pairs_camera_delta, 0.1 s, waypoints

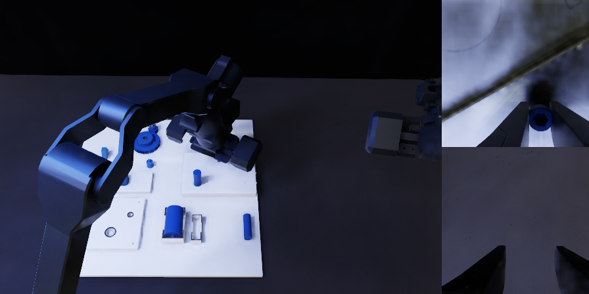R 316 -13 660, 13 -6 99, 98 13 -12, 27. L -5 18 867, 15 44 89, 88 36 -32, 9. Camera 705, 0 -65 -76

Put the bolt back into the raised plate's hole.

R: position x=+0 y=+0 z=+0 rotation rx=+0.1 ry=+0.2 rz=+0.3 grip=+1 | L: rotation rx=+0.0 ry=-0.2 rz=+0.3 grip=+22
